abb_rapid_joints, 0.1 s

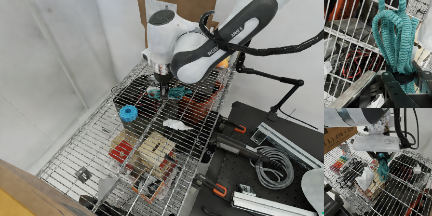R joints -34 37 30 -112 -38 140 -4, 612 -79 126, 1 -13 -99, -43 89 -12, 33. Camera 366 364 693, 31 -52 -79, -86 -51 0
MoveAbsJ [-34.2,36.9,29.5,-111.7,-38.3,140.4,-4.0], vmax, fine, tool0;
g_MoveTo 33.3;

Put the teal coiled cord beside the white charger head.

MoveAbsJ [-38.4,43.6,28.9,-101.8,-42.5,137.3,-25.8], vmax, fine, tool0;
g_MoveTo 0.0;
